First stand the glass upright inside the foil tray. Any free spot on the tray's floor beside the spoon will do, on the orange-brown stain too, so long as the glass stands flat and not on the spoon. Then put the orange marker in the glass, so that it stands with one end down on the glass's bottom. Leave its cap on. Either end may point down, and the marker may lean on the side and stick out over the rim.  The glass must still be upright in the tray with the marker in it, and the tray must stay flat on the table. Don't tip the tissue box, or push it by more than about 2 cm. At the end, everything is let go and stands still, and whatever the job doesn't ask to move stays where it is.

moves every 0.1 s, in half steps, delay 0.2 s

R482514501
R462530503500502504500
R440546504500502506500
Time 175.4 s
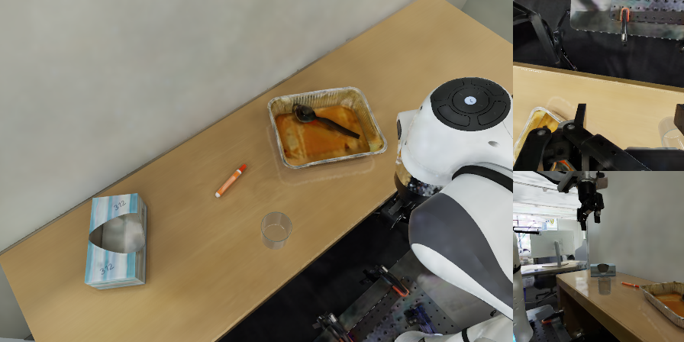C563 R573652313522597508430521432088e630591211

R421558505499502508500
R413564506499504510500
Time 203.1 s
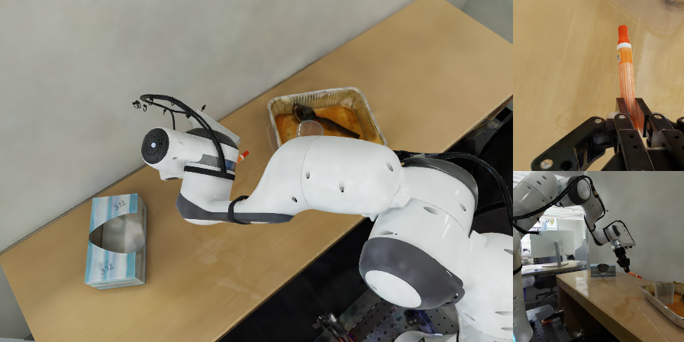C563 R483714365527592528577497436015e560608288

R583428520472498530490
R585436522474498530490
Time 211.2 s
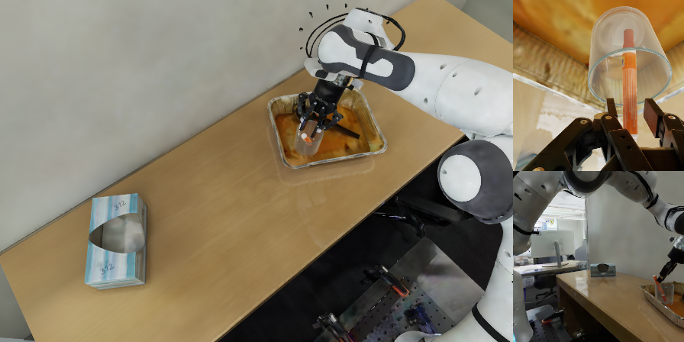C563 R540713393469587462578500437036e598615312

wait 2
R504484500
R506468504
R510446507498500500518
R514430507498500500518
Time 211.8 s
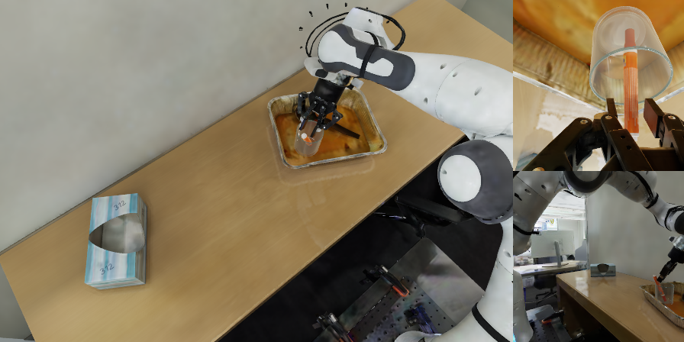C563 R540712394469587463578501437036e598615312

R516422507498500498533
R518418507496502498523
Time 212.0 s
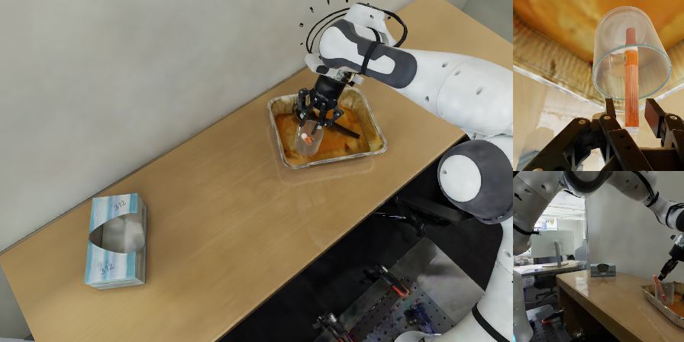C563 R540708395469587463578501438048e598615312

R518422503496502498532
R518430503496504498522
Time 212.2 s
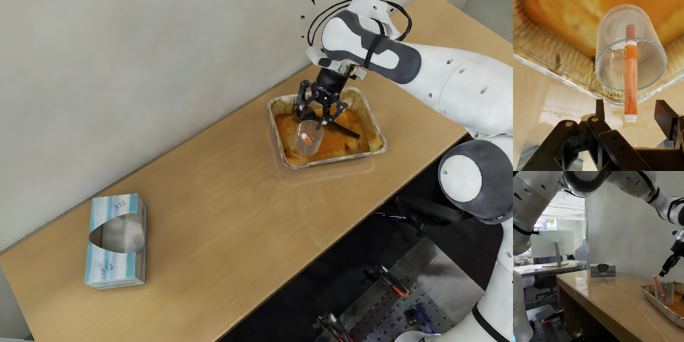C563 R541703396469587463579502439066e598615311

R514452499496504498517
R510472495496504496511
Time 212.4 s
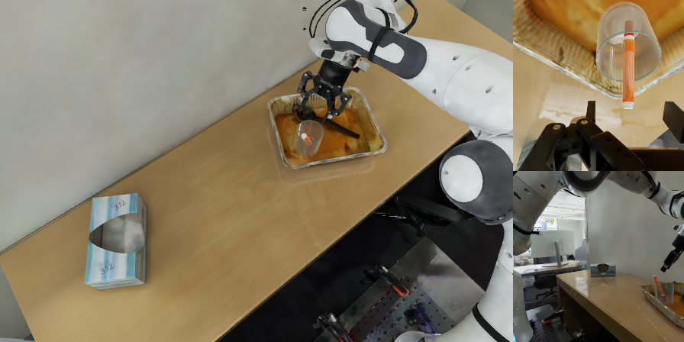C563 R541698397469587463579502439077e599614311

R509486491494504496500
R507492488494504496500
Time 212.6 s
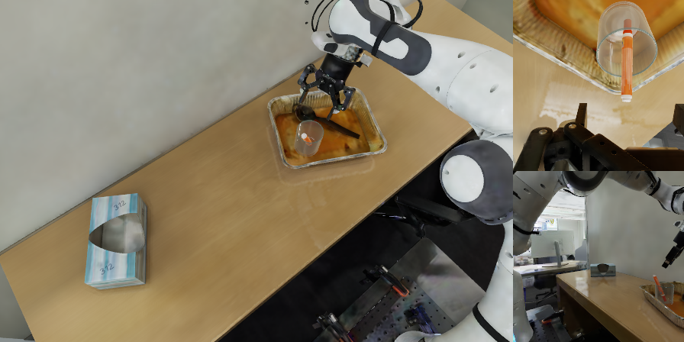C563 R542695398469588463579503439088e599614311

R507492488494504496500
R507492490496504496500
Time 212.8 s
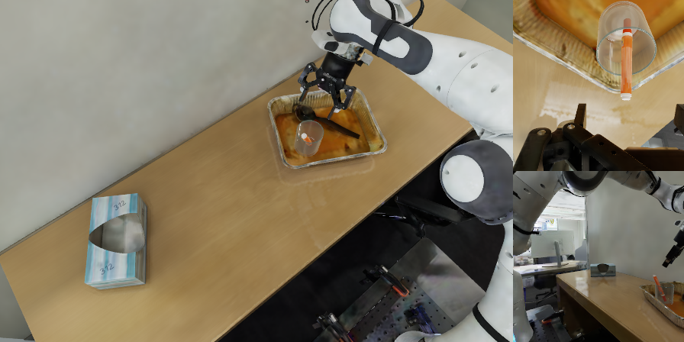C563 R542695398469587463579502439088e599614311

R507494492496504498500
R506494494
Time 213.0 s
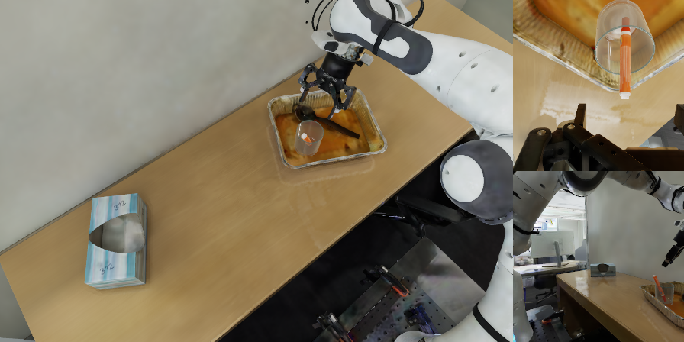C563 R542695397469587462579501438088e599614311

R504494496
R502496498
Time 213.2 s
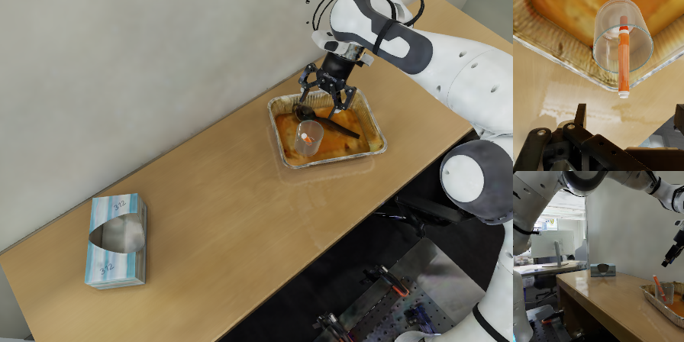C563 R542695397469587461578500438088e599614311

hold
hold
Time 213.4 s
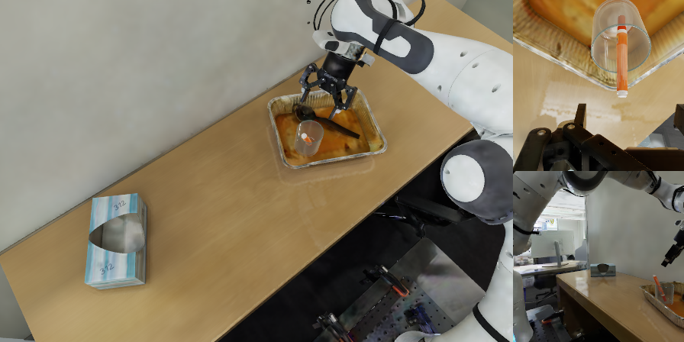C563 R543694397469587461578500437088e599614311

hold
hold
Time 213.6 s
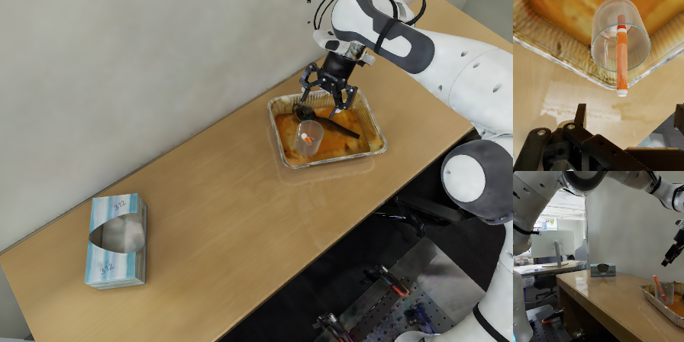C563 R543694397469587461578500437088e599614311

hold
hold
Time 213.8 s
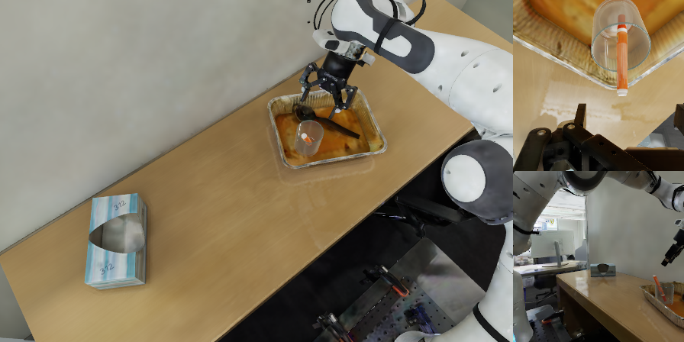C563 R543694397469587461578500437088e599614311

hold
hold
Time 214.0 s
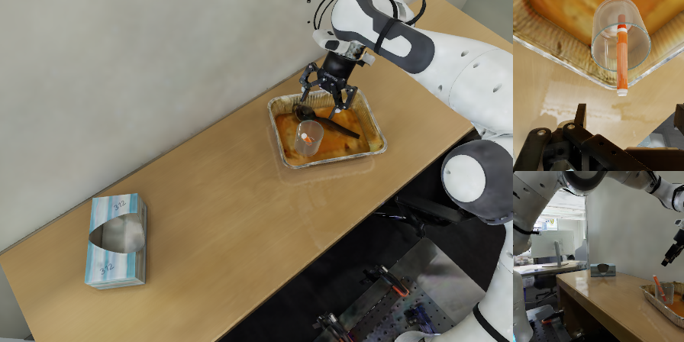C563 R543694397469587461578500437088e599614311

hold
hold
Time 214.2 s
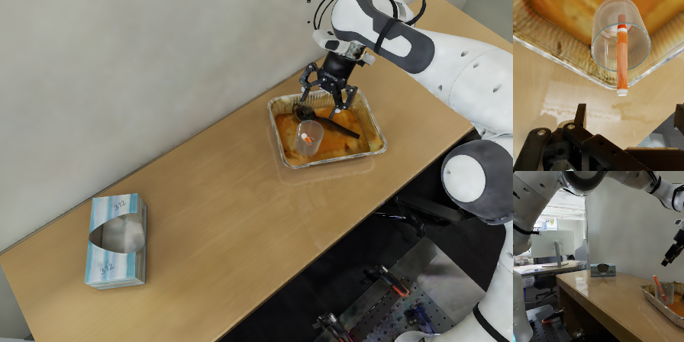C563 R543694397469587461578500437088e599614311

hold
hold
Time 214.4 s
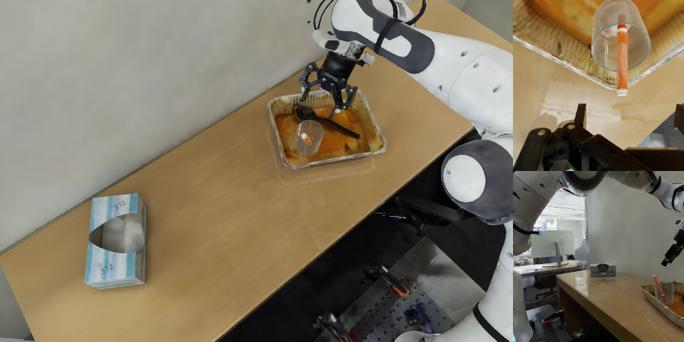C563 R543694397469587461578500437088e599614311

hold
hold
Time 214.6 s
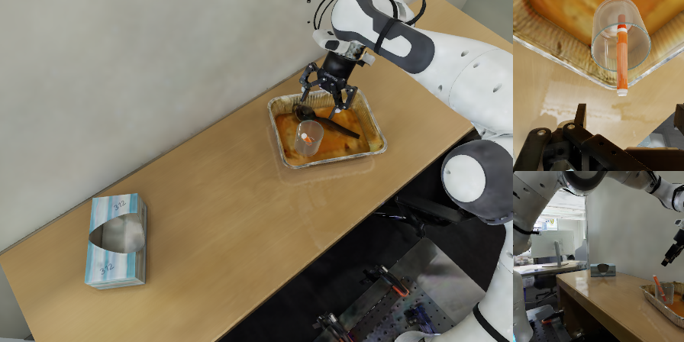C563 R543694397469587461578500437088e599614311

hold
hold
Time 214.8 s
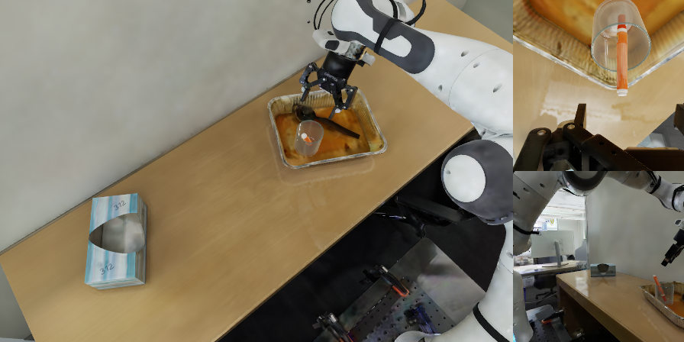C563 R543694397469587461578500437088e599614311

done
